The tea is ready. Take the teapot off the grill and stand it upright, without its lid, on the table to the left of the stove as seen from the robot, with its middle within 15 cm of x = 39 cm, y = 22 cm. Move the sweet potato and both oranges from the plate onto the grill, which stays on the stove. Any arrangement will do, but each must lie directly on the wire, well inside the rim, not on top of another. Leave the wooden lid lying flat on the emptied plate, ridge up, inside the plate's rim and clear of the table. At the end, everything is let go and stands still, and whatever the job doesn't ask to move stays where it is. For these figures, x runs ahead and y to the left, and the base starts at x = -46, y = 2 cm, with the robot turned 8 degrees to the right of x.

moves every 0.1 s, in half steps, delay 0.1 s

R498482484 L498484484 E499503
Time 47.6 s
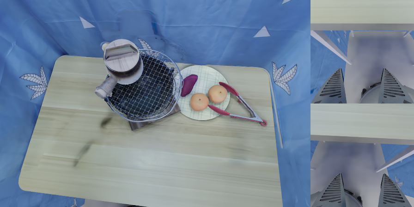C572 R530692187505587549600499491119e507584070 L410694197505589546600499492119e391584081 E500536

R499464468 L497466468
R498434456504500500500 L498436456508498499500
R498408456508498501500 L496410456516496500500
R499388466514498501500 L495392464526492500500
R502380476518498500500 L496382476532490499500
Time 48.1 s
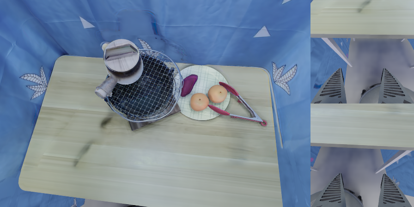C572 R530672181505583555600500491119e507582060 L410675191504582557600499494119e392580066 E500536

R504384502518498502500 L504382484532490499500
R512386523518498500500 L513382491530492501500
R522404560518498500485 L529386505526494502500
R526422586516498502485 L542390516522494500500
R530432604516498500484 L553396529518494498500
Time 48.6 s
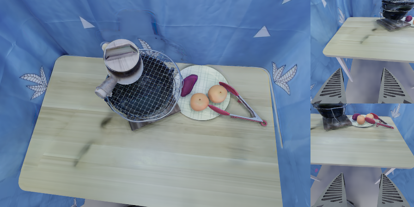C572 R533647190504574567600502493102e509581055 L416645192500565576600500501119e397572048 E500536

R530438606516498500492 L560402537514496501500
R524456580512498501492 L562406540512496501500
R518466561508500501500 L565402546514496501500
R507482531 L563404546514496501500e525528548
R501492514e505502510 L535442529508498499500e498522538
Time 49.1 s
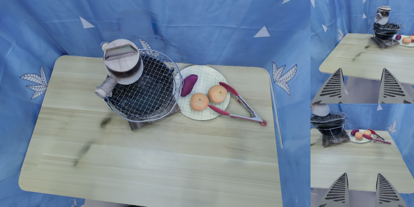C572 R539637207503568574600502494091e513584067 L433621201497556583600500504119e405575052 E500536

L539440530508498499500
L556420537512498501500
Re502500500 L539438530510498499500e516518543
L535440531508496501500
L554426535510498501500
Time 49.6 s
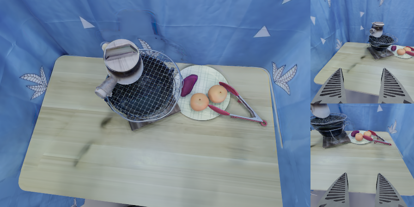C572 R538637208503568574600503494091e514585068 L444606208496550587600499506119e409580063 E500536

L560416543512498499500
L543436532508498501500
L533452525506498501500e517512551
L513476513e501508532
L507490507
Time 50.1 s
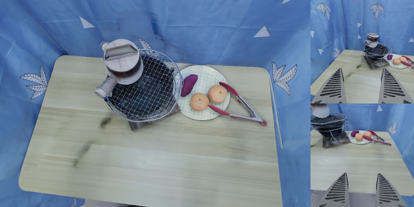C572 R538637208503568574600503494091e514585068 L454591215494544590600498507119e416582073 E500536

L502502500
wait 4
B505500501
B510499500
B515499500
B519499500
B521498500
B521498500
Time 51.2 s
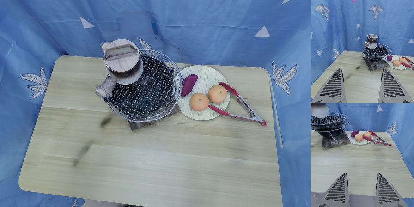C572 R539637211503568574600503494091e514585071 L454592218494544590600498507119e416583077 E500536

B521497500
B521497500
B521497500
B522497500
B522497500
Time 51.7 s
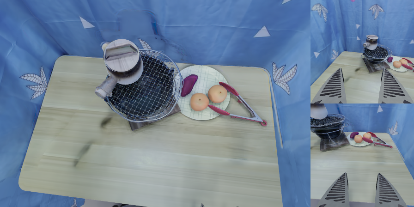C572 R540637217503568574600503494091e515585077 L455592224494544590600498507119e417583083 E500536

B522497500
B522497500
B521497500
B521497500
B521497500
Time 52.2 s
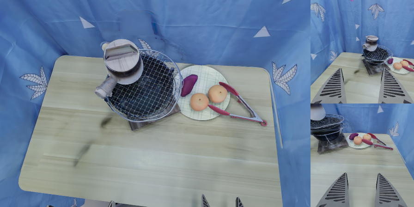C572 R541637223503568574600503494091e516585083 L456592230494544590600498507119e418583089 E500536

B522497500
B522497500
B522497500
B522497500
B522497500
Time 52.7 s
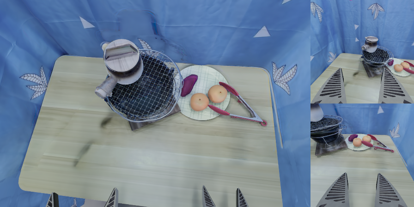C572 R542637229503568574600503494091e517585089 L457592236494544590600498507119e420583095 E500536

B521497500
B521497500
B521497500
B521497500
B522497500
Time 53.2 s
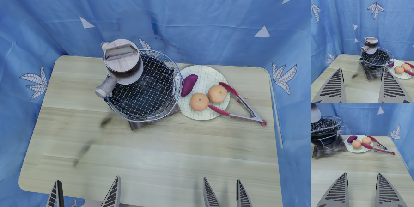C572 R543637235503568574600503494091e518585095 L458592242494544590600498507119e421583101 E500536

B522497500
B522497500
B522497500
B522497500
B522497500
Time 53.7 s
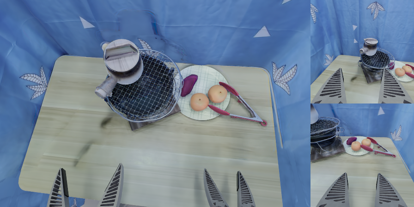C572 R544637241503568574600503494091e519585101 L460592248494544590600498507119e422583107 E500536

B522497500
B521497500
B521497500
B521497500
B521497500
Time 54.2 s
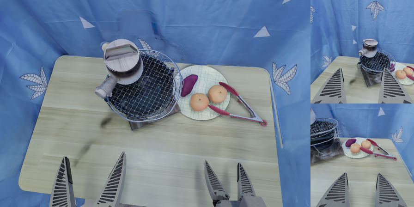C572 R545637247503568574600503494091e521585107 L461592254494544590600498507119e423583113 E500536

B522497500
B522497500
B522497500
B522497500
B522497500
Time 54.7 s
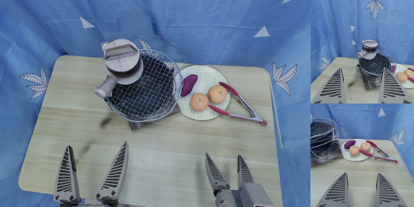C572 R546637253503568574600503494091e522585113 L462592260494544590600498507119e424583119 E500536

B522497500
B521497500
B521497500
B521497500
B521497500
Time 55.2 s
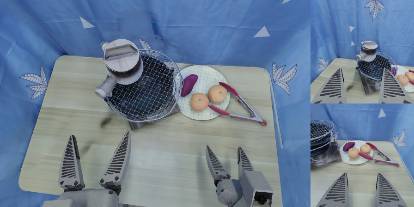C572 R547637259503568574600503494091e523585119 L463592266494544590600498507119e425583125 E500536

B522497500
B522497500
B522497500
B522497500
B522497500
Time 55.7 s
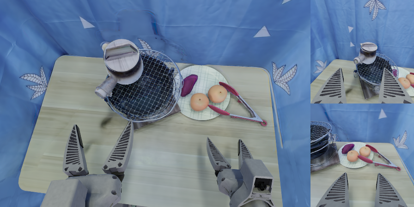C572 R548637265503568574600503494091e524585125 L464592272494544590600498507119e426583131 E500536

B522497500
B521497500
B521497500
B521497500
B521497500
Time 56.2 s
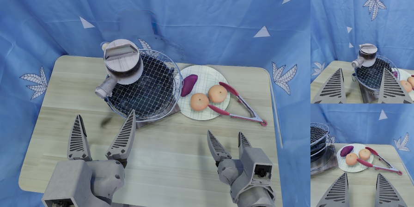C572 R549637271503568574600503494091e525585131 L465592278494544590600498507119e427583137 E500536

B522497500
B522497500
B522497500
B522497500
B522497500
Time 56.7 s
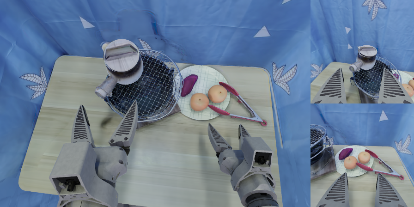C572 R551637277503568574600503494091e526585137 L466592284494544590600498507119e428583143 E500536

B521497500
B521497500
B521497500
B521497500
B522497500
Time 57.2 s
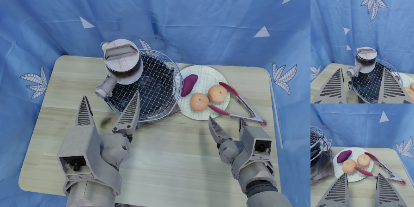C572 R552637283503568574600503494091e527585143 L467592289494544590600498507119e429583149 E500536

B522497500
B522497500
B522497500
B522497500
B522497500
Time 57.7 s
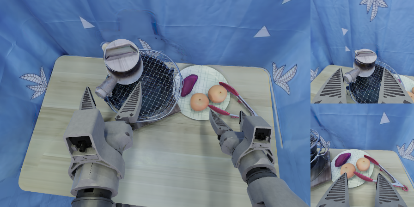C572 R553637289503568574600503494091e528585149 L468592296494544590600498507119e430583155 E500536

B521497500
B521497500
B521497500
B521497500
B522497500
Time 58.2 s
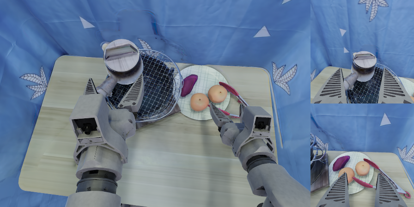C572 R554637295503568574600503494091e529585155 L469592301494544590600498507119e432583161 E500536

B522497500
B522497500
B517498500
B512498500
B507498500
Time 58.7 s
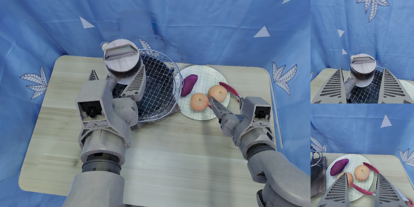C572 R555637300503568574600503494091e530585160 L470592307494544590600498507119e432583166 E500536

hold
hold
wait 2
L496510504500508500500
L491520507500518500500
L481536516500528500500
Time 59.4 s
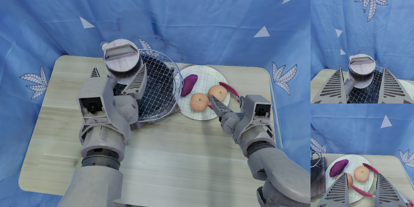C572 R555637301503568574600503494091e530585161 L470594309500544590600498501119e428583168 E500536

L480548522500536500500
L487540529502524502500
L495524535502512502500
L505516536
L503510534
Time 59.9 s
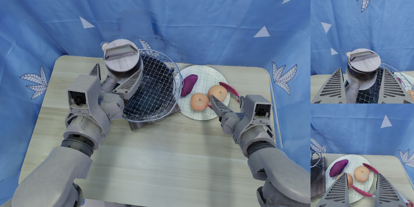C572 R555637301503568574600503494091e530585161 L468603315516544588599498483119e414584170 E500536

L504504524
L503500516
L501498508502500498460
L500496504502500498460
L500498502500500500460
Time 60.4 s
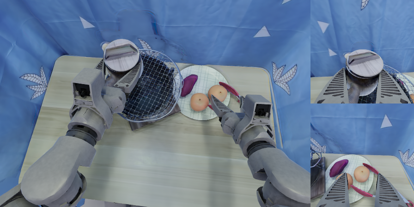C572 R555637301503568574600503494091e530585161 L469604319516543589599498483098e414585173 E500536

L500498502500500500460
L500498502500500500460
L500498500500498500460
hold
hold
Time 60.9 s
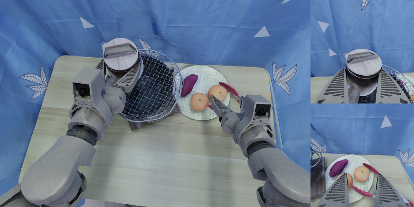C572 R555637301503568574600503494091e530585161 L469604319516544589599498484098e414585173 E500536

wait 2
L496482502
L496464502
L496452502
L498454502
L498470502
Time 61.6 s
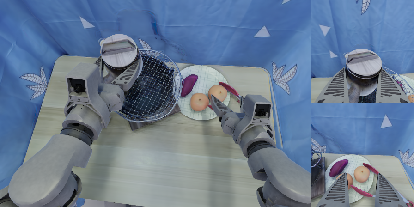C572 R555637301503568574600503494091e530585161 L469598318515544588599498484098e416585175 E500536

L498484504
L498492502
L498494502
L498494502
L498494502
L498494502
hold
